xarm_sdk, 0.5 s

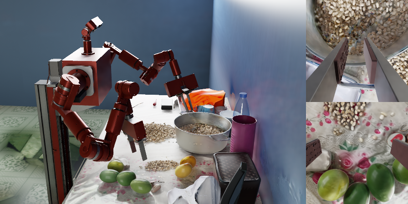R 317 -420 94, 22 2 -98, 56 -82 11, 94. L 526 -14 146, 36 -31 -88, -88 -43 -21, 19. Camera 521 -1775 826, -10 93 -34, 99 10 0
right.set_servo_cartesian([317.5, -420.2, 93.9, 173.4, -11.0, 35.6])
right.set_gripper_position(850)
left.set_servo_cartesian([525.5, -14.4, 146.2, -166.9, -25.6, -69.5])
left.set_gripper_position(175)

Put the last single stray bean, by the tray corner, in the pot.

right.set_servo_cartesian([317.4, -420.3, 93.8, 173.4, -10.9, 35.6])
left.set_servo_cartesian([465.9, 80.1, 109.1, -176.5, -10.2, -73.0])
left.set_gripper_position(178)
